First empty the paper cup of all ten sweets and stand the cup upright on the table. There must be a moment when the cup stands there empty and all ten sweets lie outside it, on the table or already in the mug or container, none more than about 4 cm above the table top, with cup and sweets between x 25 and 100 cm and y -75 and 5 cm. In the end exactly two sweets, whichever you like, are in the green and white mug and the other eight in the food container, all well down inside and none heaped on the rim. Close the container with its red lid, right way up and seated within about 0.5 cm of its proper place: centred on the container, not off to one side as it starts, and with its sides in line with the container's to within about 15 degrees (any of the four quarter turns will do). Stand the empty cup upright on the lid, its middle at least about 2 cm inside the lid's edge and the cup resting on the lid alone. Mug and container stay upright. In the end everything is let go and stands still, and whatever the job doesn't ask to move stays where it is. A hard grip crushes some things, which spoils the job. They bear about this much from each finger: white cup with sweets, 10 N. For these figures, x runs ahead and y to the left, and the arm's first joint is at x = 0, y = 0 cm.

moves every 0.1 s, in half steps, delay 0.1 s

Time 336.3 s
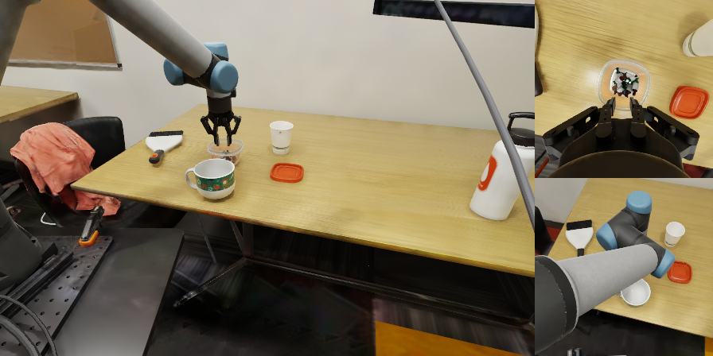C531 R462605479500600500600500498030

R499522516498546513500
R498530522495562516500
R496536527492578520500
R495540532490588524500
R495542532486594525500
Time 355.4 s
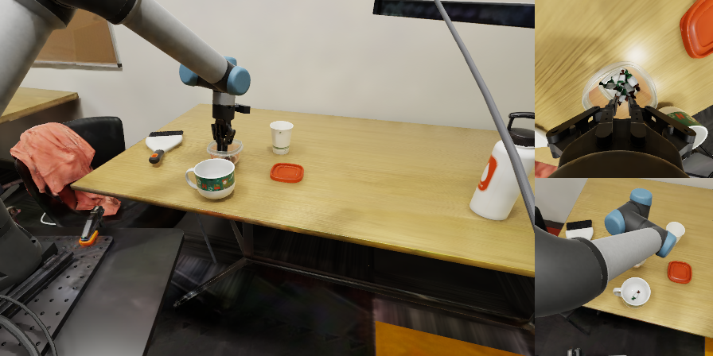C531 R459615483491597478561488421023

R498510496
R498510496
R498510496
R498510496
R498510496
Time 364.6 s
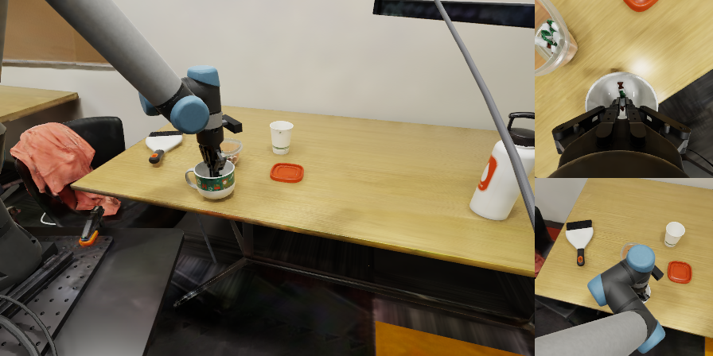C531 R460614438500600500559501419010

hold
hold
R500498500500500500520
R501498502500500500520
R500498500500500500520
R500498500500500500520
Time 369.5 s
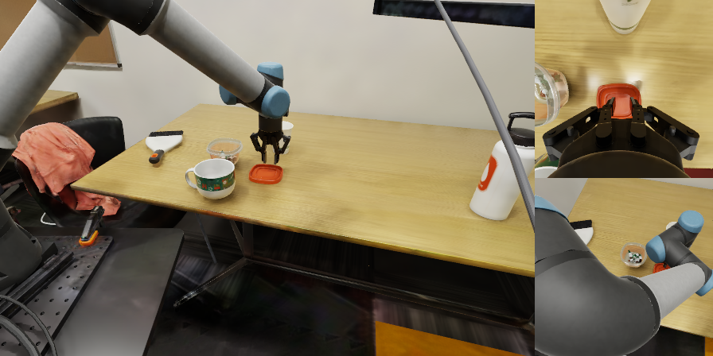C531 R502617471500600499597500477030

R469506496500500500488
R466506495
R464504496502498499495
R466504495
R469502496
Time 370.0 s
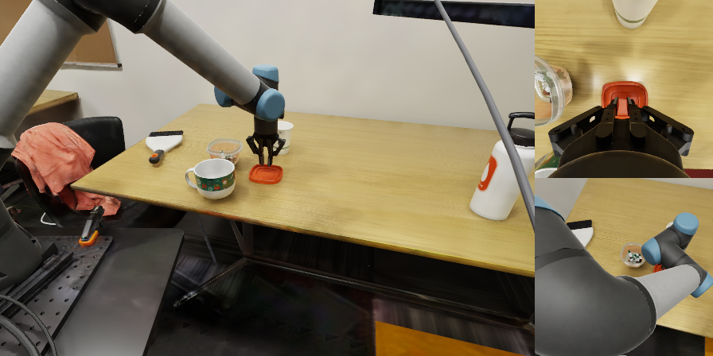C531 R497619470499600499597500478018

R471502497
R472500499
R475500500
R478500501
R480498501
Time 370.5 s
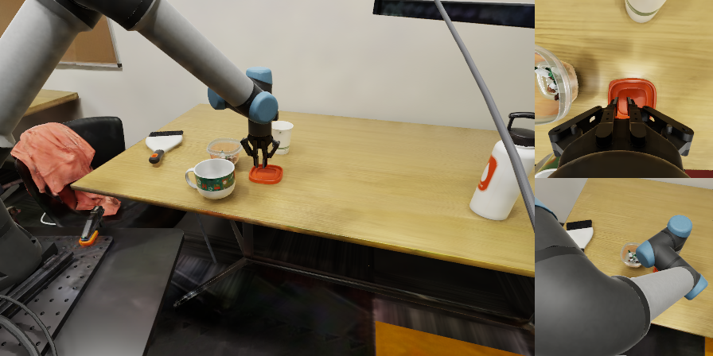C531 R493620469500600499598500478018

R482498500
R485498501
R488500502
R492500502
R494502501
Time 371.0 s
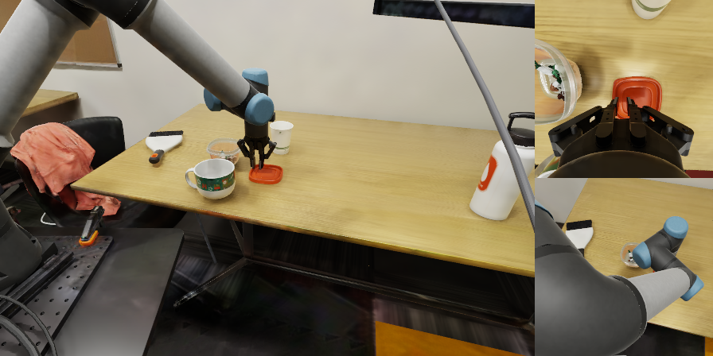C531 R490621469500600499598500478018

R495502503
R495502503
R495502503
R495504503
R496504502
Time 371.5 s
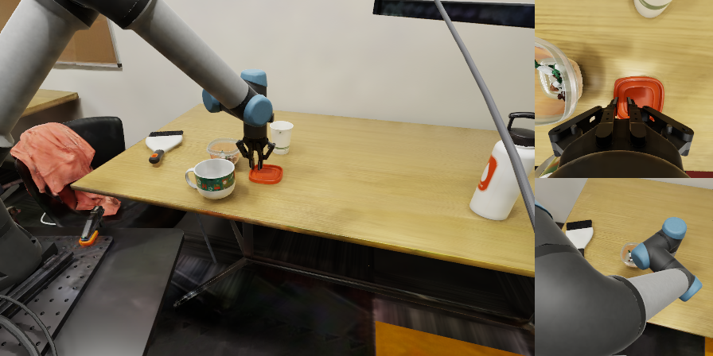C531 R490622469500600500598500478018

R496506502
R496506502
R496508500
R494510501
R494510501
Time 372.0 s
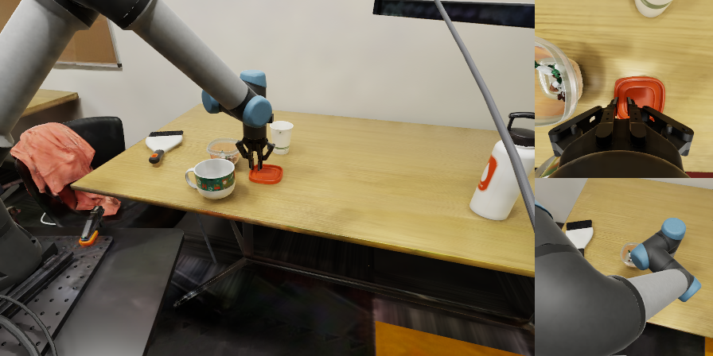C531 R489622469500600500598500478018

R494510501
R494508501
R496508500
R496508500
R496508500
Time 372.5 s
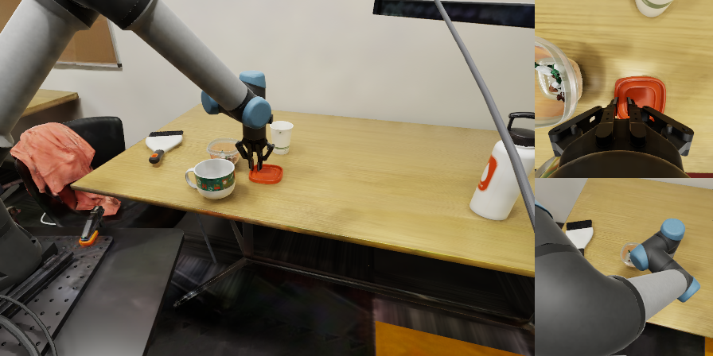C531 R489623469501600500598499478018

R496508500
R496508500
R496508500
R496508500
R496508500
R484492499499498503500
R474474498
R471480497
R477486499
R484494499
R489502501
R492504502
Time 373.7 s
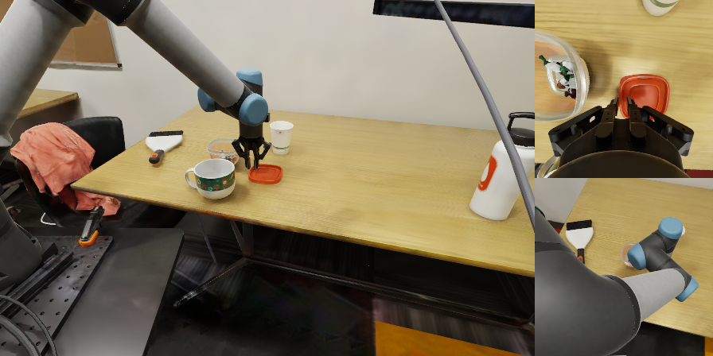C531 R486621468499600499598500479018

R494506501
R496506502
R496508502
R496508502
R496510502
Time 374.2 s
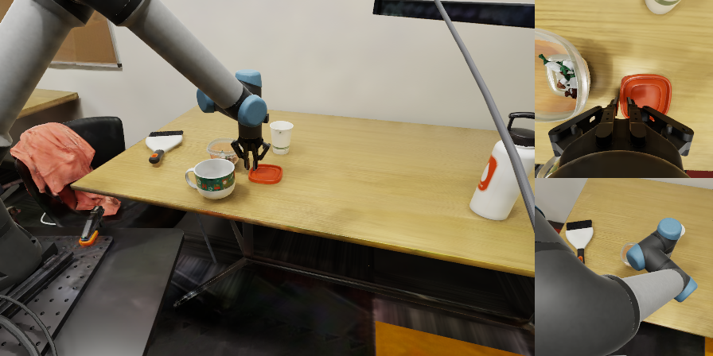C531 R485622468500600499598500479018

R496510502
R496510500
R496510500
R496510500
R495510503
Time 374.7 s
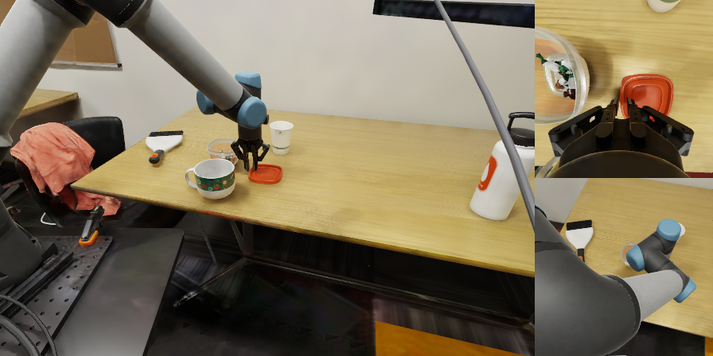C531 R485623468500600499598500479018

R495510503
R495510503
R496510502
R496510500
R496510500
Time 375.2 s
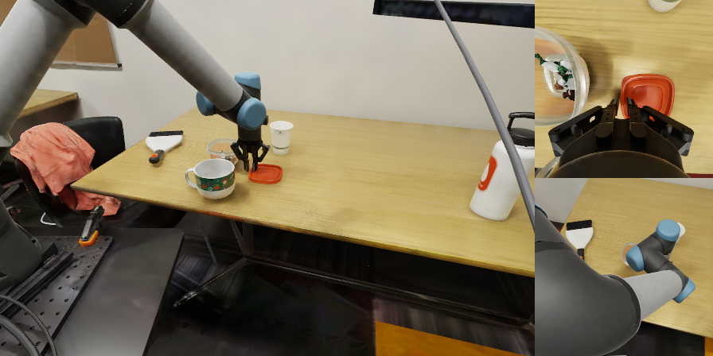C531 R485624468500600500598500479018

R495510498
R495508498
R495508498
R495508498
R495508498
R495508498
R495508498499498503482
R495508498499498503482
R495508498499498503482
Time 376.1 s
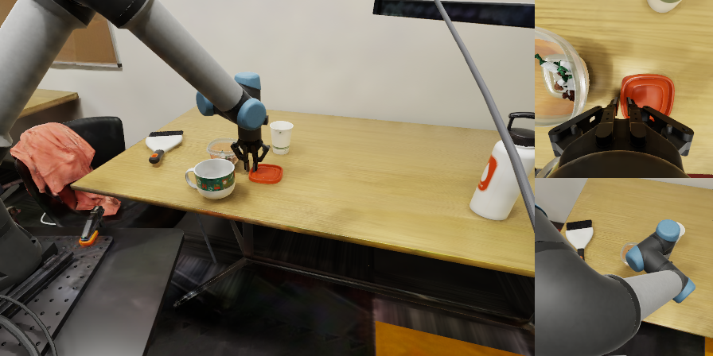C531 R485624468500600500598500479018

R495508498
R495478498499500503490
R495452498501500502492
R495416498503506501492
R498384501504510500492
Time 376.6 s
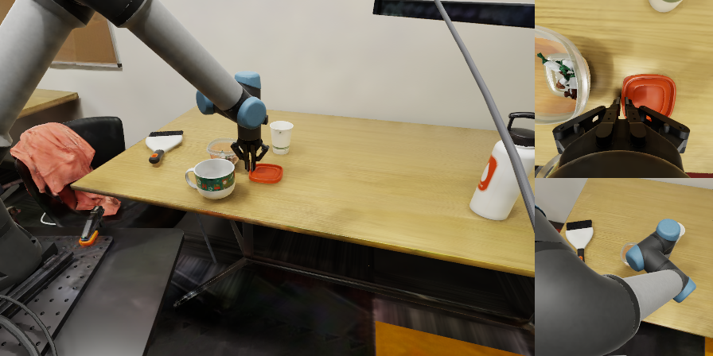C531 R485622468499600499598501479008

R501378502506512499492
R501382502506514499492
R503410501504510500492
R503438501504506500492
R503462501
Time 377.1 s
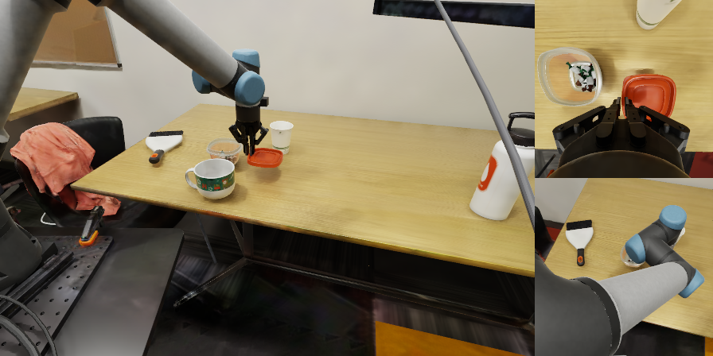C531 R484607468499600502597501474008

R503478501
R503486501
R503488501
R503492501
R503494501
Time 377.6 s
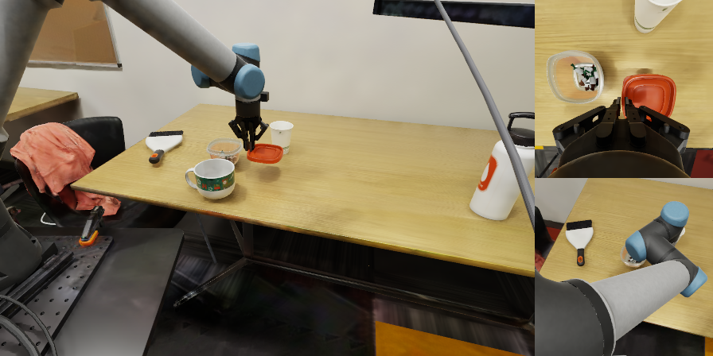C531 R484604468499600503596501473008

hold
hold
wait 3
R452496525
R350484571498502501492
R245474604497504499492
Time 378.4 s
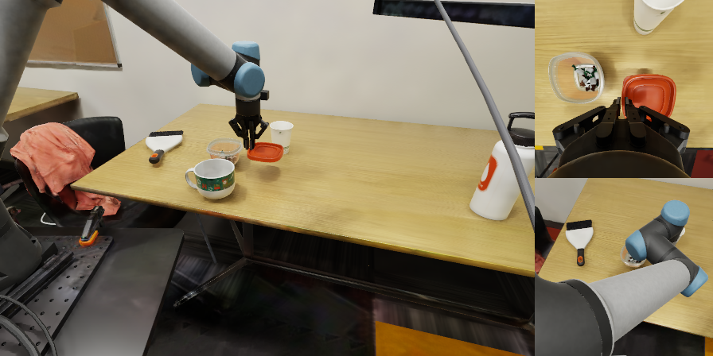C531 R483603469499600503596501473008

R264476593
R268478580
R340484549
R397490527
R441496513
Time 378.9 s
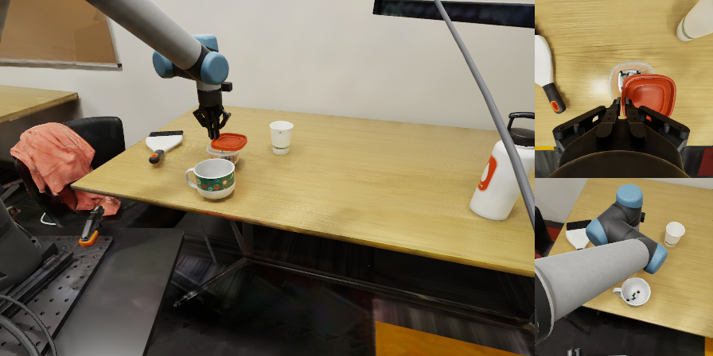C531 R452599482500600502596501472008

R470498507
R486500503
R494502501
hold
hold
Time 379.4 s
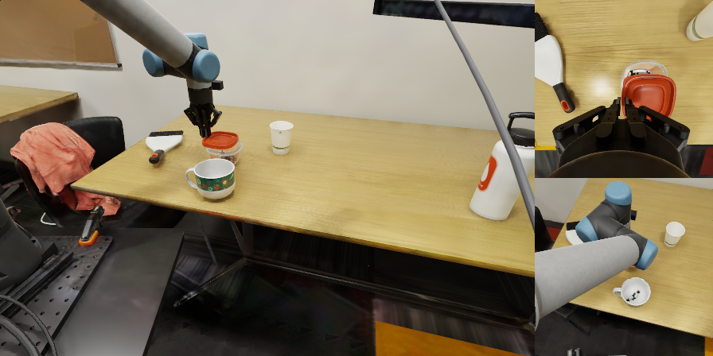C531 R446599483500600502596501472008

R504500498
R504500498
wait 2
R505506504
R506510511500498500492
R505514518
R506516520500496500492
R505518522
R504518520500494500492
R504516520
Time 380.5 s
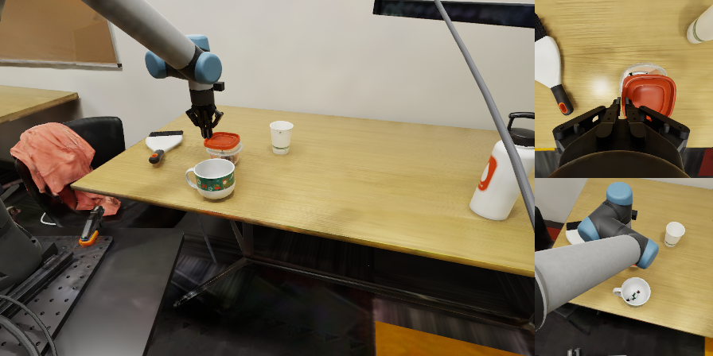C531 R447600485500600502596501473008

R503516519
R501516515
R500516513
R499516512
R498514510
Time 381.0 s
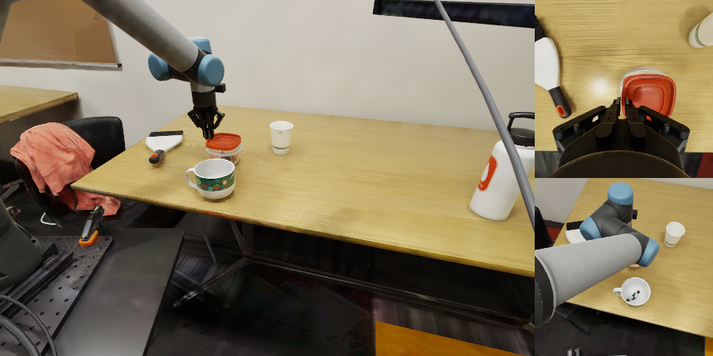C531 R448602487500600502597500474008

R498514508
R499514507
R499512507500498500492
R499512507
R499512507
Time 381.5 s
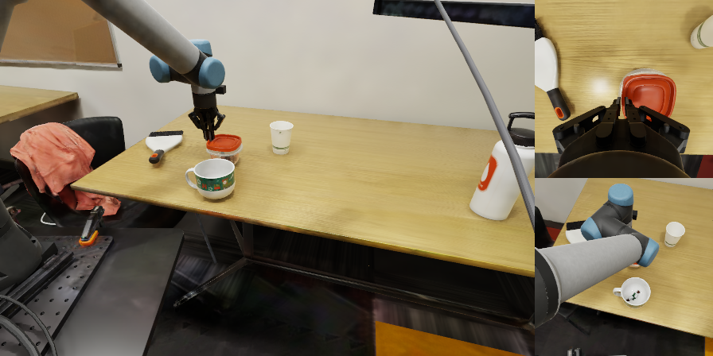C531 R448604488500600502597500475008

R499512507
R498512505
R498512505
R498512505
R498512505
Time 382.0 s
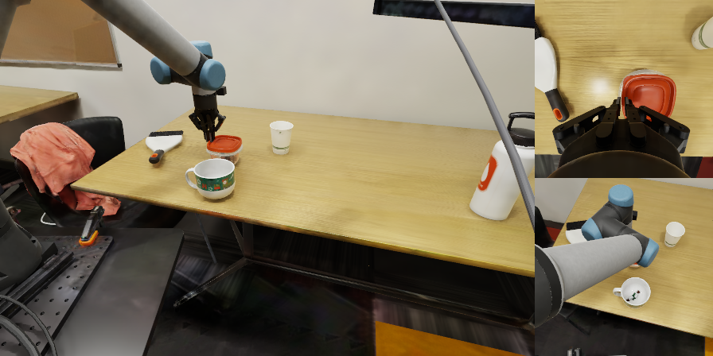C531 R449605488500600502597500475008

R497512506
R498512505500498500492
R498510505
R497508504
R497508504
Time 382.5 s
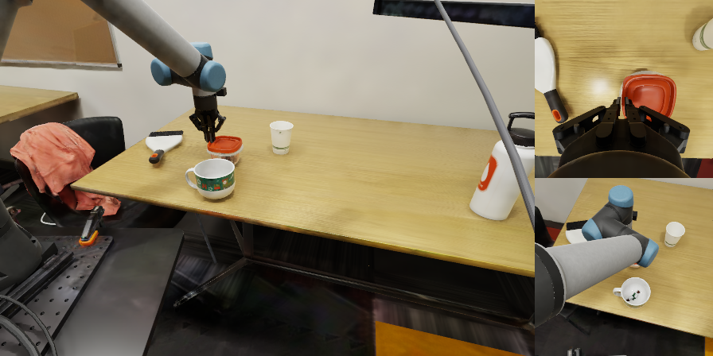C531 R449606489500600502597500475008

R497506504
R497506504
R497504504
R496504502
R498502501
hold
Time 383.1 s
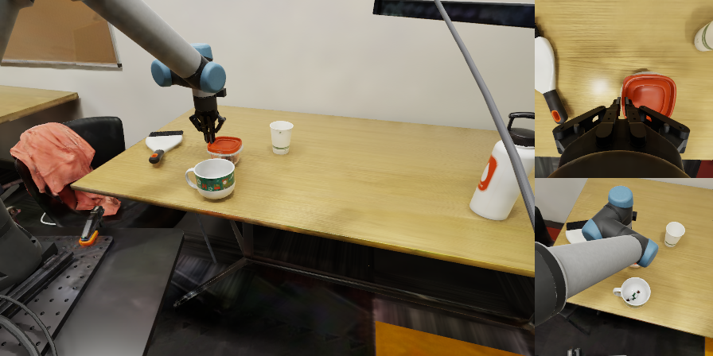C531 R448607489500600502597500476008

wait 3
R500500500500500500540
R500500500500500500540
R500500500500500500540
R500500500500500500540
R504470498500500500540
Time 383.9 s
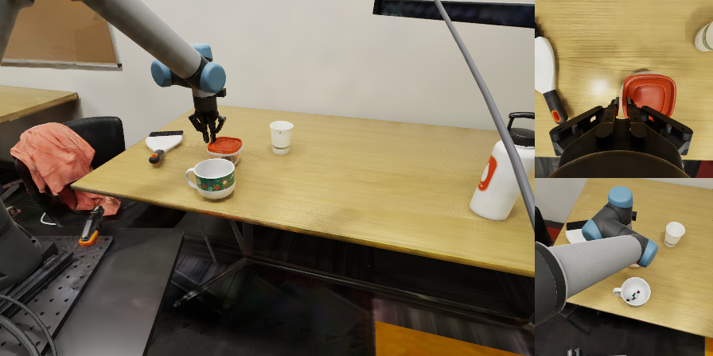C531 R448607489500600502597500476023

R507440496503498501540
R536410483514494501539
R567386469526488502537
R596374456538484503533
R616368445547480502522
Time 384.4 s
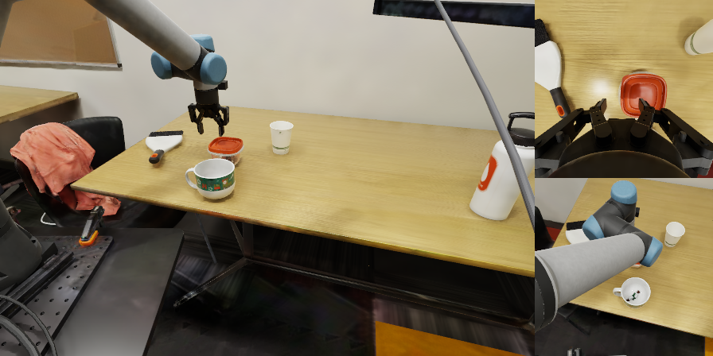C531 R452598488499600507598502478071

R596396454538484500507
R601396451541482501500
R606392448543482500500
R615386444546480501500
R623380442548480502500
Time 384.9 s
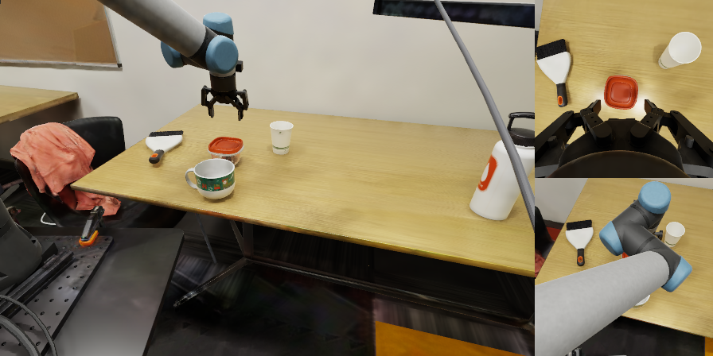C531 R467582481496596527599507488085

R596404454539484502500
R582416459534486500500
R572424464530488500500
R552442475522492499500
R537458480516494501500
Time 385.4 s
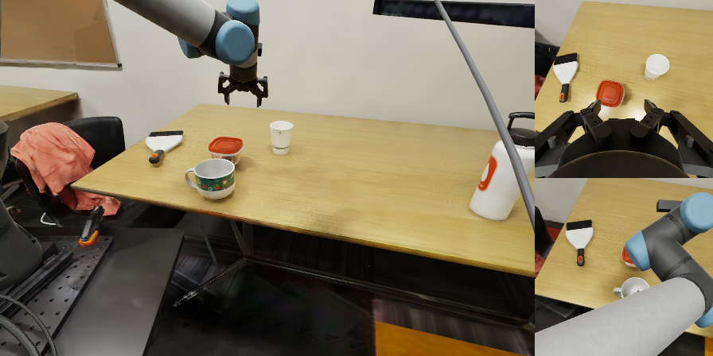C531 R481569474492589545600510499085

R521472489509496500500
R512482493
R507486496
R504488498
R502490499
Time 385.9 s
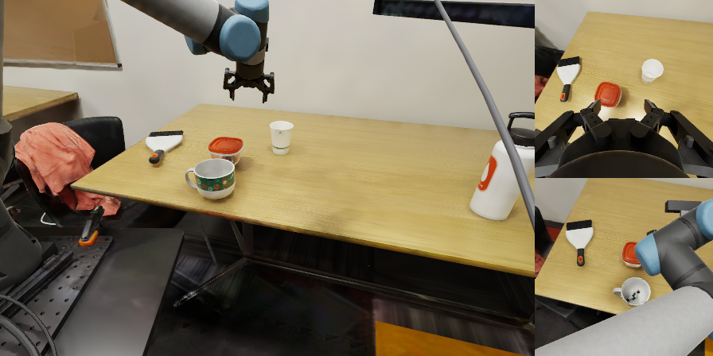C531 R485566472491586550600510501085

R502494499
hold
hold
hold
hold
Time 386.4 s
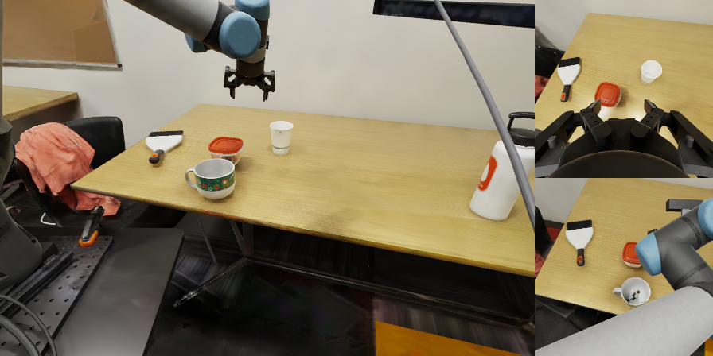C531 R485565472491586550600509501085

hold
R505508509503500501500
R522524529511494503500
R548548561523486506500
R578580592537478510500
R605612617550470510500
R623642629564466509500
R629668628573464509500
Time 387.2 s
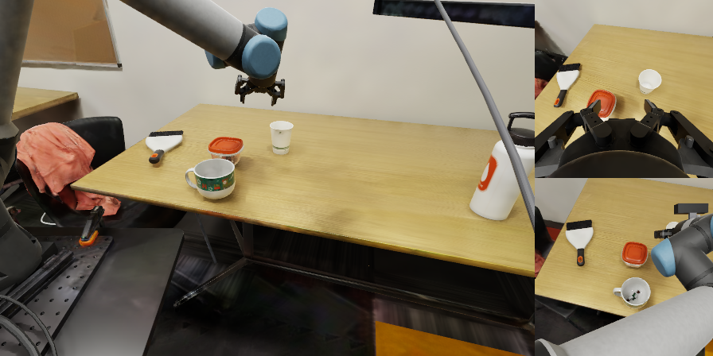C531 R493572482484578560599512511085

R625684617578466506500
R614690596579470504500
R595682572576476503500
R574662549566482501500
R552626529552488500500
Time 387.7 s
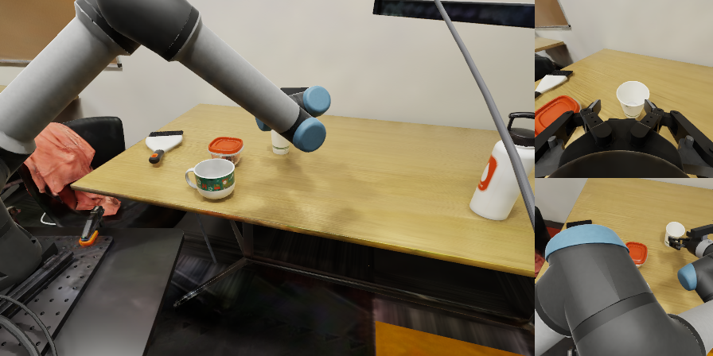C531 R511597499470550581595506531085

R531588515534494500500
R517554507520498499500
R508532502509500500500
R503520501
R500514500
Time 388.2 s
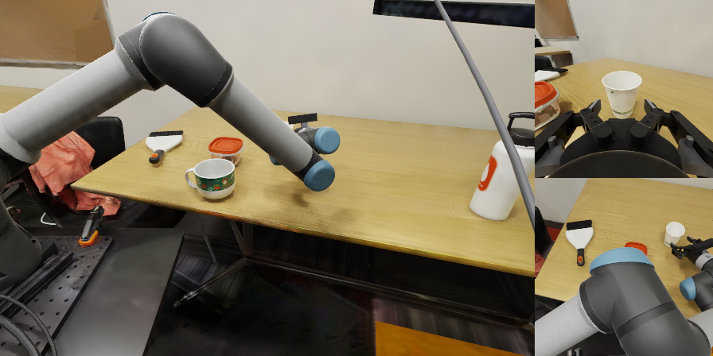C531 R516609502467535588594500535085

R499510498
R499508498
R499506498
hold
hold
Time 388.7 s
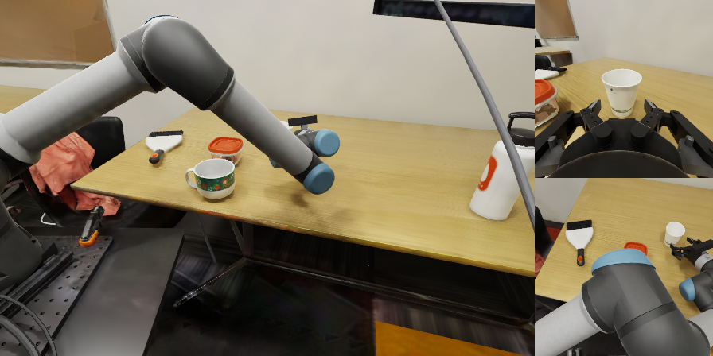C531 R516611502467535588594500535085

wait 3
R495502512
R491504521
R488508529
R487508532
R486510534
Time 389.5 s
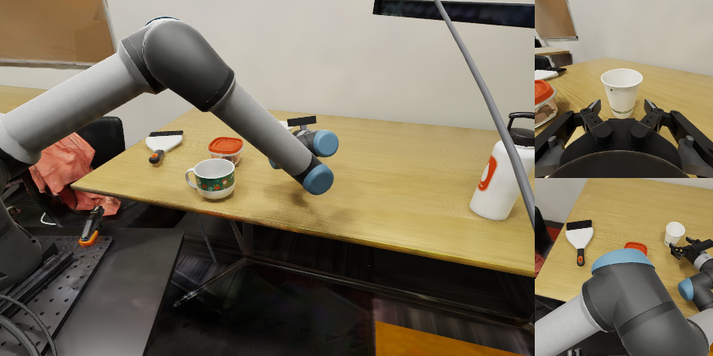C531 R516611503467534588594501535085

R486510534
R487510532
R488510529
R490508528
R491508525
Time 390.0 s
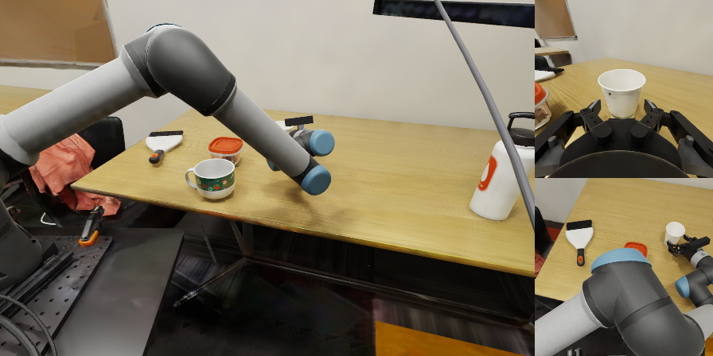C531 R514613508467534588594501535085

R490506524
R492506523
R492506520
R494504514
R494504514
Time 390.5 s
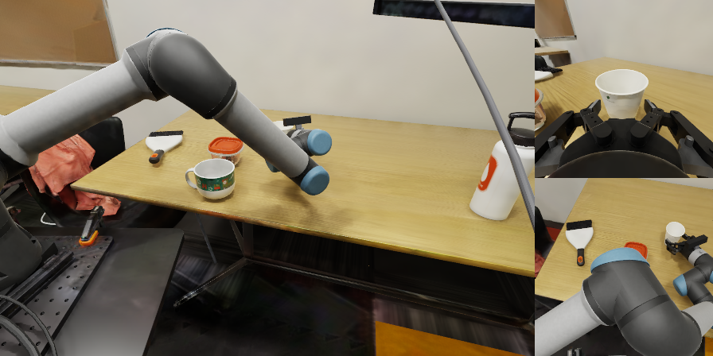C531 R513614511467534588594501535085

R496504514
R496504514
R496502514
R495502512
R495502512
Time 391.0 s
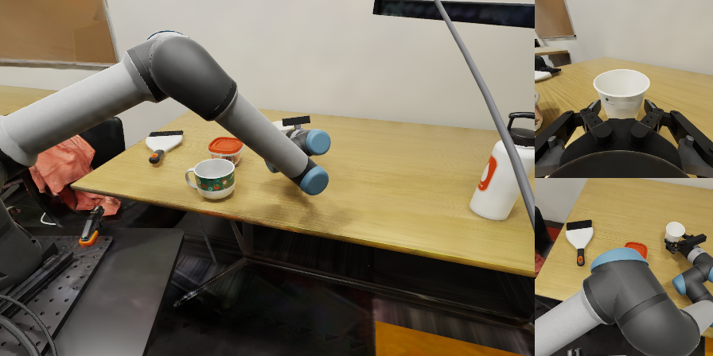C531 R512614512467534588594501535085

R495502512
R495502512
R495502512
R497502511
R497504511
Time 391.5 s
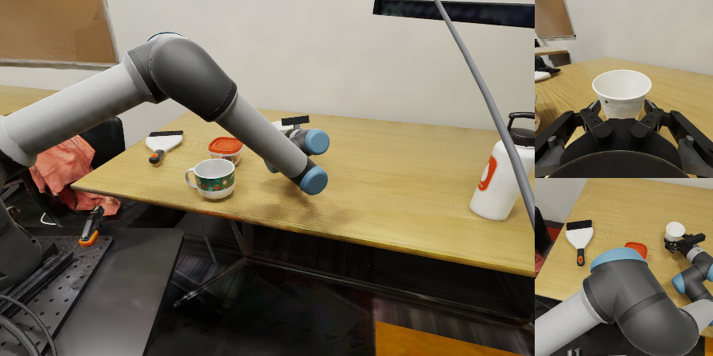C531 R512615513467534588594501535085

R497504511
R497504511
R496502509
R496502509
R496502509
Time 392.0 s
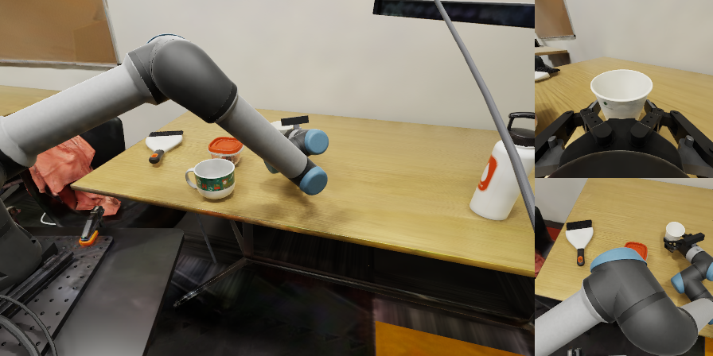C531 R511615514467534588594501535085

R497500506
R498500505
R497500504
hold
hold
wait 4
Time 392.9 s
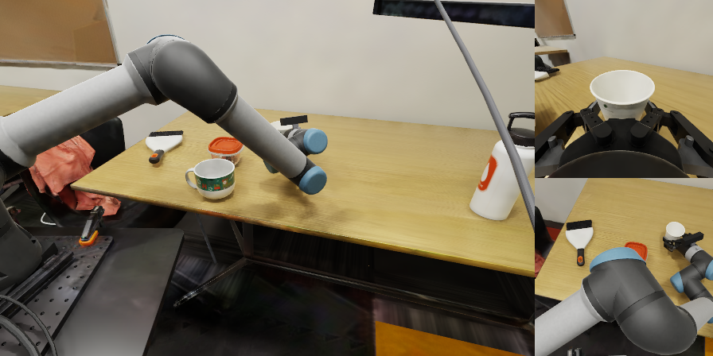C531 R511615515467535588594500535085

hold
R502500499500500500492
R502500499500500500492
R502500499500500500492
hold
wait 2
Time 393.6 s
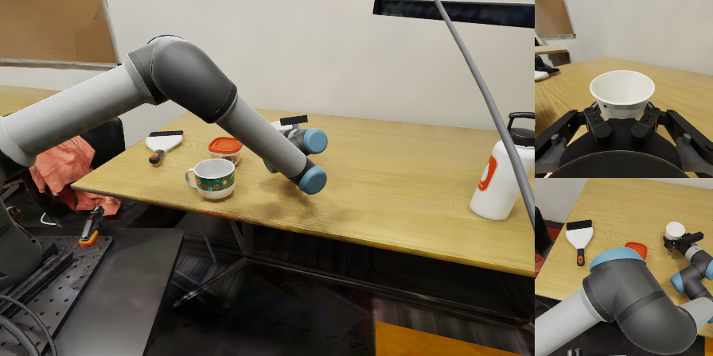C531 R511615515467535588594500535077

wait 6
R498478501
R498456501
R479430491
R460408480
R437396466
R418390455
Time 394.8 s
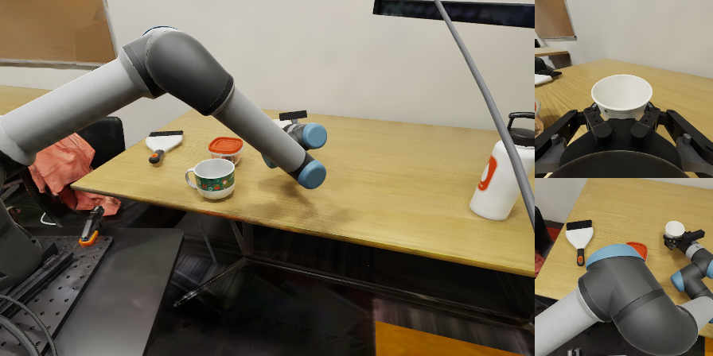C531 R509609514467535588594501535077

R408392451
R406396450
R416408456
R427420460
R447442474
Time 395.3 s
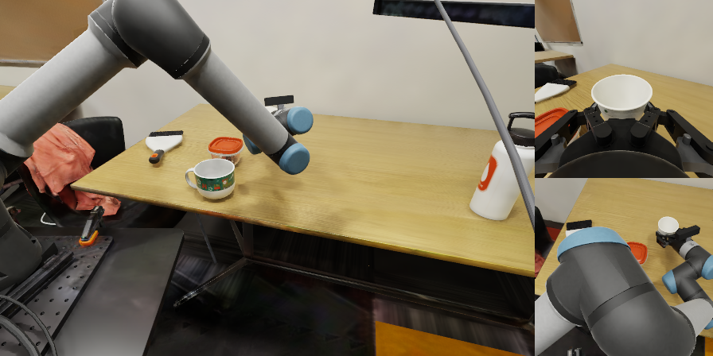C531 R496595508467535588594501535077

R466460482
R481474490
R491482496
R496486497
R497488499
